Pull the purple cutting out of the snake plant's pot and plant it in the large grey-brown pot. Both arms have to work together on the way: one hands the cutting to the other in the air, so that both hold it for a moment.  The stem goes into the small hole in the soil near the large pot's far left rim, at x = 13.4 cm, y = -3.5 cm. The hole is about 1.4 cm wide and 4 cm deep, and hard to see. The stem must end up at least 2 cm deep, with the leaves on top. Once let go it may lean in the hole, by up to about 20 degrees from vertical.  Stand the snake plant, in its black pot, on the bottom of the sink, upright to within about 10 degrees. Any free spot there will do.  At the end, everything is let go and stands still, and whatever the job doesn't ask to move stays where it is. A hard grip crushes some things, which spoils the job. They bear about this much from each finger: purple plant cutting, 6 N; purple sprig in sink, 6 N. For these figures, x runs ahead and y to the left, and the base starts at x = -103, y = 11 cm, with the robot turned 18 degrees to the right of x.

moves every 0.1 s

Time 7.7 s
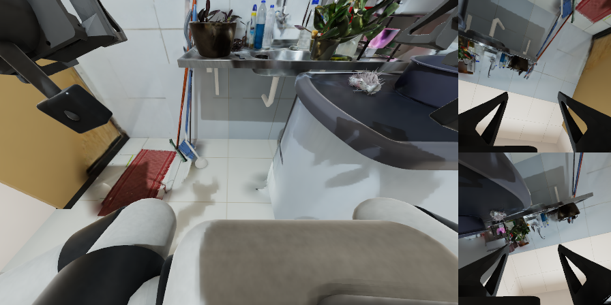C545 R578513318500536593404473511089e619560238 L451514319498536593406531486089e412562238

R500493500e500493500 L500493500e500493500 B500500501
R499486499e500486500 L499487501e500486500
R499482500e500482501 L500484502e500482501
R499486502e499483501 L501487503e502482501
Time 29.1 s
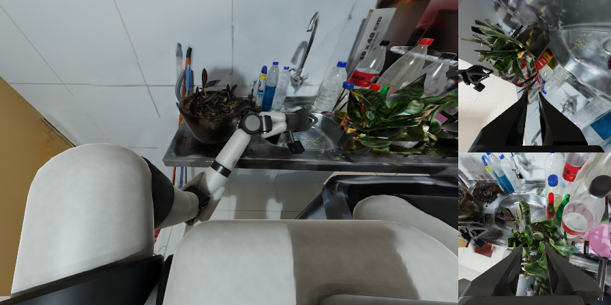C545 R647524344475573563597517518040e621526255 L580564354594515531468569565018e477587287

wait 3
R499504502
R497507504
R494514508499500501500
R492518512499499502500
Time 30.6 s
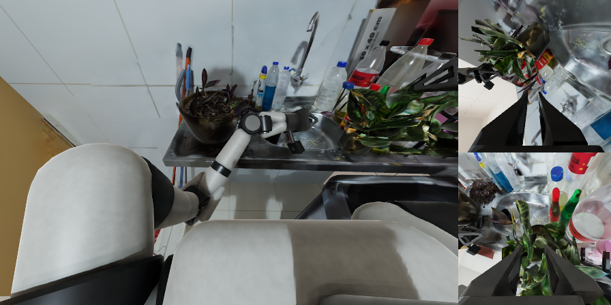C545 R644534351473573563596520517040e621527257 L580564354594515531468569565018e477587287

R496503505
R497505504
R498506504
R497503505
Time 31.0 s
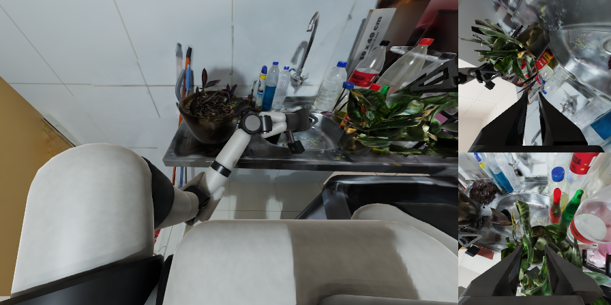C545 R643536352473573563596521517040e621528257 L580564354594515531468569565018e477587287

R497501504
R498501502
hold
hold
hold
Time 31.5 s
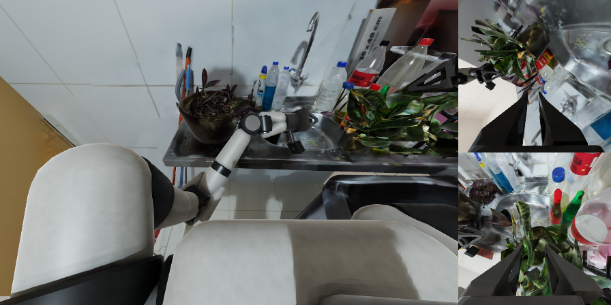C545 R643536353473573563596520518040e621528257 L580564354594515531468569565018e477587287

hold
hold
R499501500500500500460
R499501500500500500460
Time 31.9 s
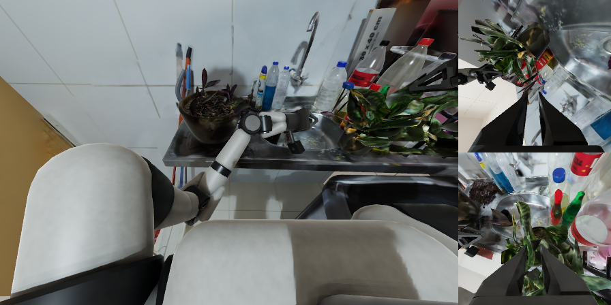C545 R642536353473573563596520518018e621528257 L580564354594515531468569565018e477587287

R500501500500500500476
R501502500500500500489
R500501500500500500490
R500501500500500500490
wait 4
R500499500
R500498500
R500495500
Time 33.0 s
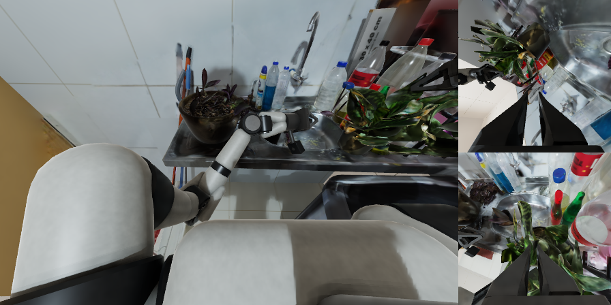C545 R642536353473573563596520518011e621528257 L580564354594515531468569565018e477587287

R500492500500498500490
R500491501500493500490
R501491503501489499490
R499492503502486500490
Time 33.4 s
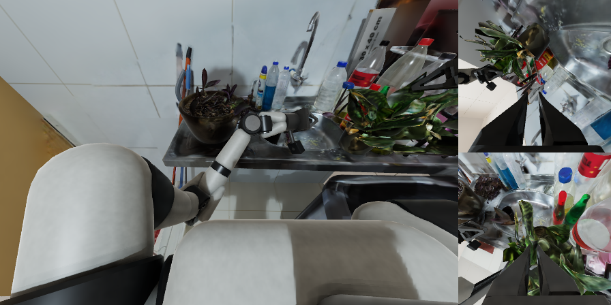C545 R643535354466574559594521529011e620525259 L580564354594515531468569565018e477587287

R498492504502484500490
R498494503501485500490
R498496503500487500490
R498499502501492499490
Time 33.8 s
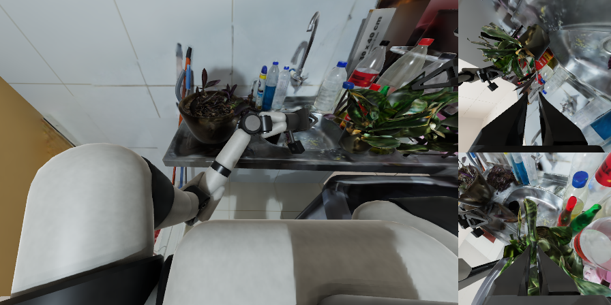C545 R644535355456573552587520545010e620523261 L580564354594515531468569565018e477587287

R497501502501496500490e501495498
R497502501e502495496
R497500500
R497502500
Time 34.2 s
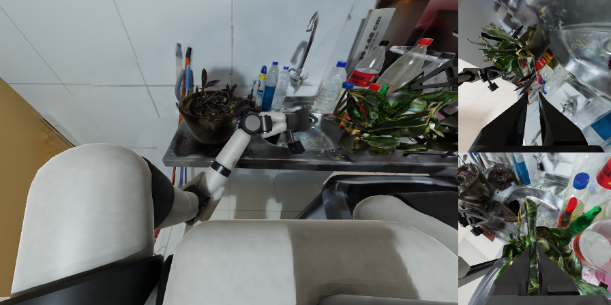C545 R643535355455573551586520547010e620521261 L580564354594515531468569565018e477587287

R497503500
R497502500
R497501500
R497501500
R497501500
R497501500
R498501500
R498501500
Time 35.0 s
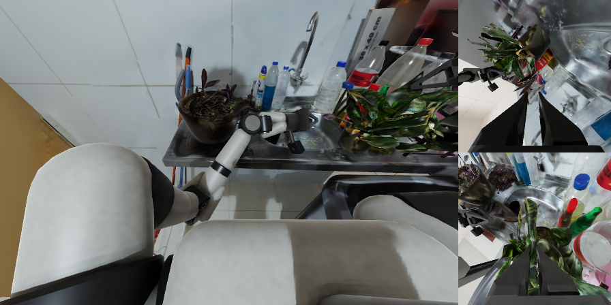C545 R643535355455573551586520548010e620521260 L580564354594515531468569565018e477587288

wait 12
L503502503499501500500
L506502506
L514502512500503500500
L520501518500503500500
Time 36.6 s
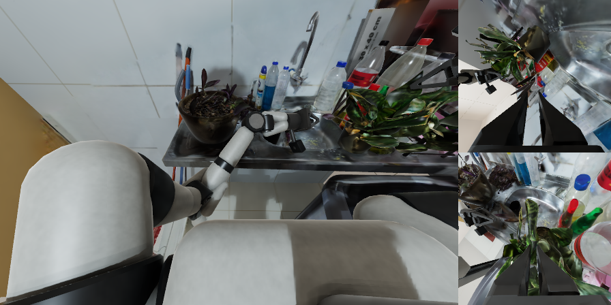C545 R643535355454573551586520548010e620521260 L584566357595516527469570565018e480584291

L524501521500503501500e512471524
L523498519500503500500e511469523
L515498511
L515498505
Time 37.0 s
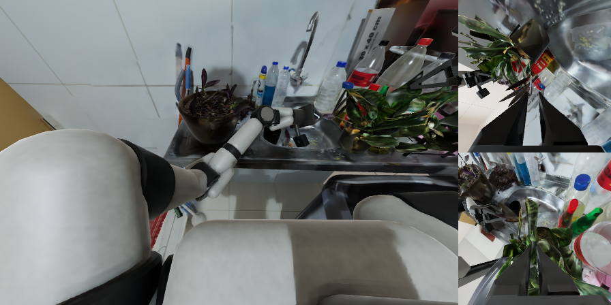C545 R643535355454573551586520548010e620521260 L591567363595517525470570565018e484575298

L516501504
L515502504e506483509
L512499503e502483509
L509499502
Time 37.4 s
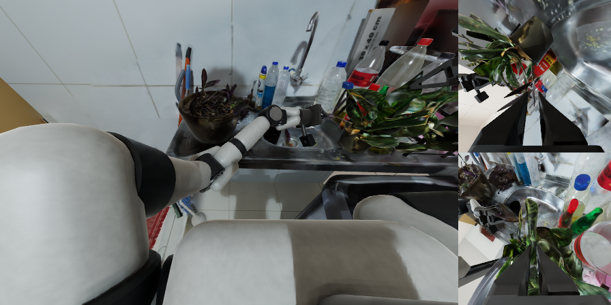C545 R643535355454573551586520548010e620521260 L598567365595517525471569566018e487569301

L506502504
L507501502
L508498502
L507498502e503488505
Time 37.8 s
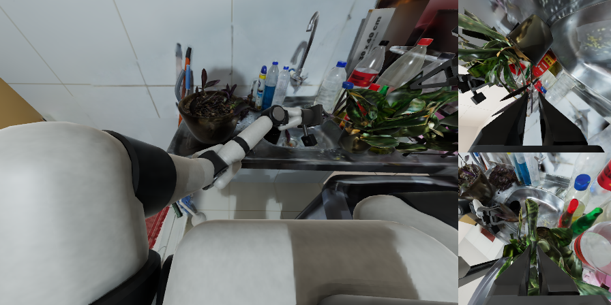C545 R643535355454573551586520548010e620521260 L600568366595517525471570565018e489567301

L506500502e502488505
L503500500
hold
hold
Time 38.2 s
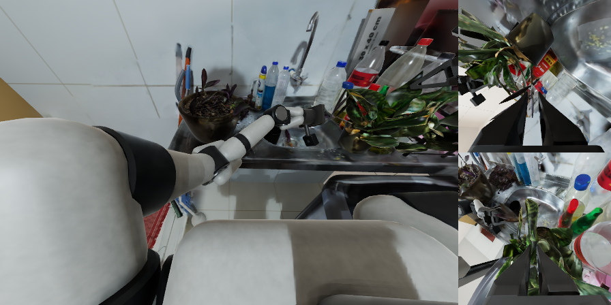C545 R643535355454573551586520548010e620521260 L602568366595517525471569566018e489564302

hold
L500500500
L500499500
L500499500
L500500499
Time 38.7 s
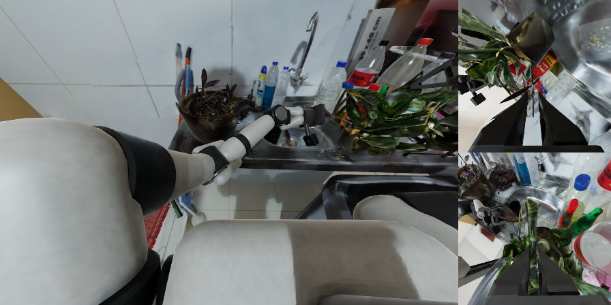C545 R643535355454573551586520548010e620521260 L602568366596517525471570566018e489564302

hold
hold
hold
hold
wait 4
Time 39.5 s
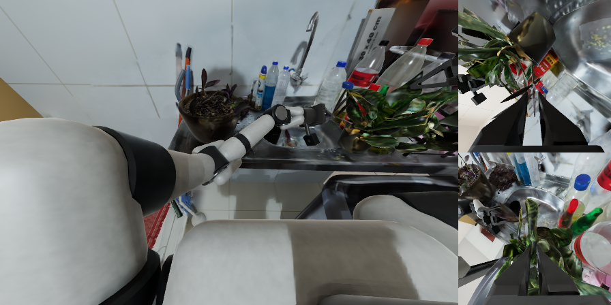C545 R643535355454573551585520548010e620521260 L602567366596516524471570566018e489564302

L500501500500500500487
L500501500500501500487
L500501500500501500495
hold
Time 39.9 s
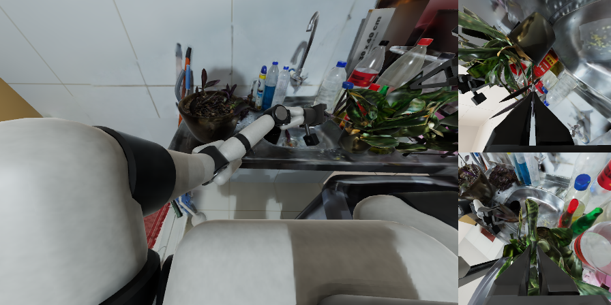C545 R643535355454573551585520548010e620521260 L602567365596516524472570566003e489564302

hold
hold
hold
hold
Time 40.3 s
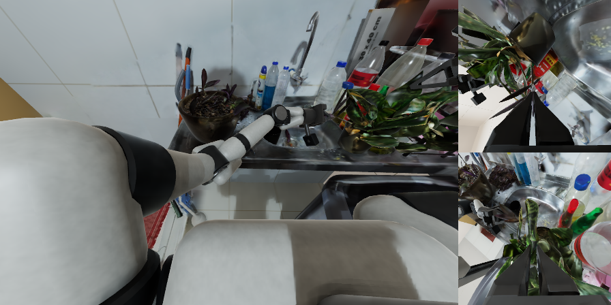C545 R643535355454573551585520548010e620521260 L602567366596516524472570566003e489564302

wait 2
L499500500
hold
L497499500
L495498500
L491498500
L489497501
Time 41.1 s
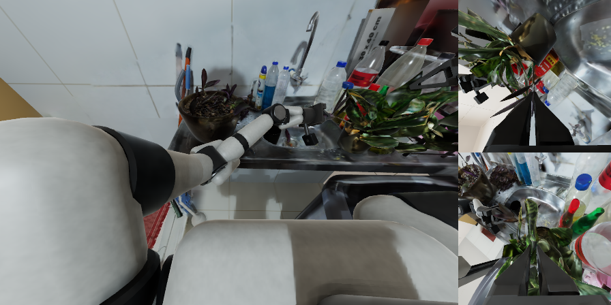C545 R642535355454572551585520548010e620521260 L600566365596516523472569566003e488564303

L486497502
L486499501
L488500501
L490501501
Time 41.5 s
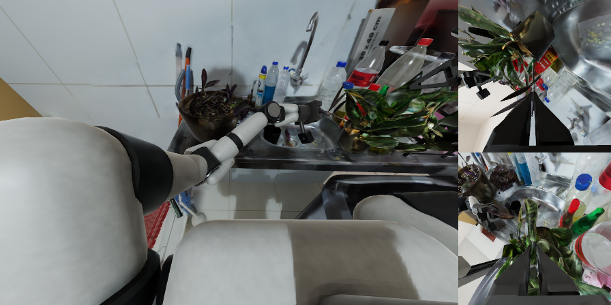C545 R642535355454572551585520548010e620521260 L596564365596516524472569567003e484565303

L491501500
L492500500
L492501500
L493501500
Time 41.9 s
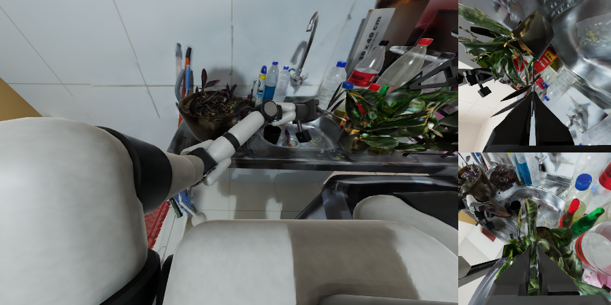C545 R642535355454572551585520548010e620521260 L593563365596516524472569567003e482566303

L494502500
L494502501
L496502500
L498502500
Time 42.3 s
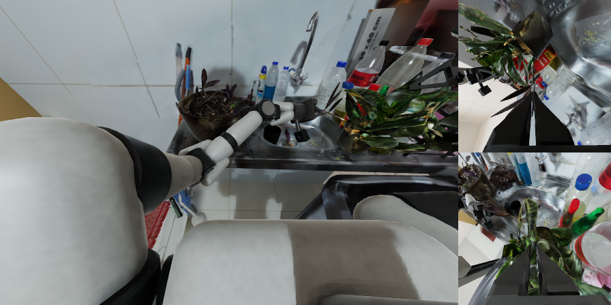C545 R642535355454572551585520548010e620521260 L591563366596516524472569567003e481566302

L499503499
L499503499
L499502499
L499502499
L499503500
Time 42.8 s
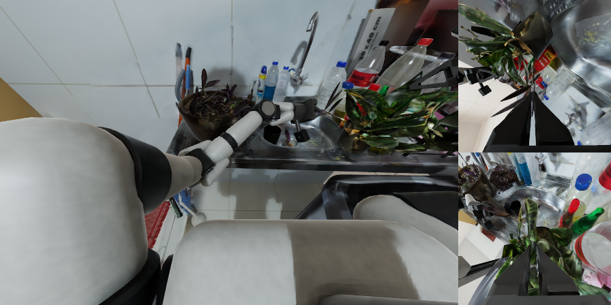C545 R642535355454572551585520548010e620521260 L591563366596516524472569566003e480566302

L499502500
hold
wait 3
R500500500 L494498500
R500498500 L489496501
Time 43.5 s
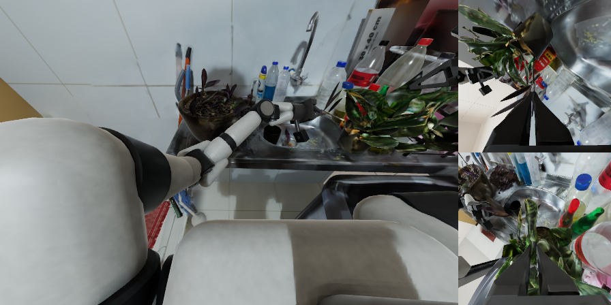C545 R642535355454573551585520548010e620521261 L590562365596516523472570566003e479567302

R500494500 L474491502
R499490500 L463488501
R500487500 L459487501495496500500
R499482500 L463491498490493500500
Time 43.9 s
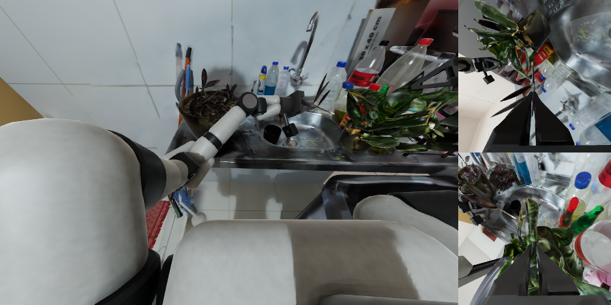C545 R643535355454573550586522547010e619520261 L576556365595516526471573562003e469570300

R496480501e496482500 L471493493484491498500
R493477503e496480500 L476495492479488497500
R482474508504498498491 L479495491477487497500
R473476511504497498491 L479493491477487496500
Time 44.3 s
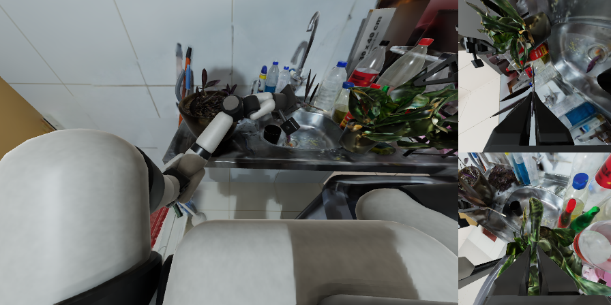C545 R642532356455574550586522546010e618516262 L567552361591523535466588532003e463578294

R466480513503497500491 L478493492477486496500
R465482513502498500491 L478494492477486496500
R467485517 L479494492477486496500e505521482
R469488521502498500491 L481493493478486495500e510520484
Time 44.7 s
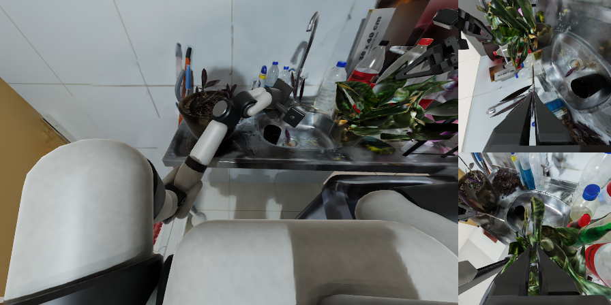C545 R630530362454574550586522547010e616513264 L557549358584532544467594495003e462586287

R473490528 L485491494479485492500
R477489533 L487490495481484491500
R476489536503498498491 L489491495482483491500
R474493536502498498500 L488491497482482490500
